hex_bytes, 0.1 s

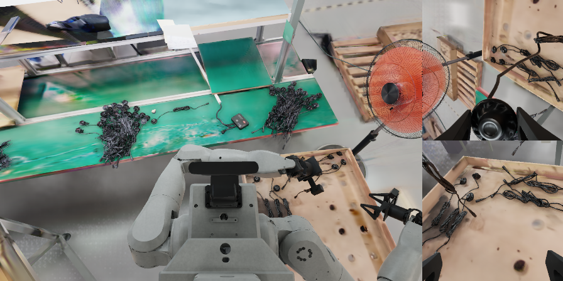R 702 1131 312, -65 49 59, 75 29 59, 89. L 420 967 398, 68 70 20, -68 71 -18, 39. Camera 1286, -2 87 50, 100 3 0

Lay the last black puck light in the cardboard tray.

80080080080080080001E8C281891180085585BFFF
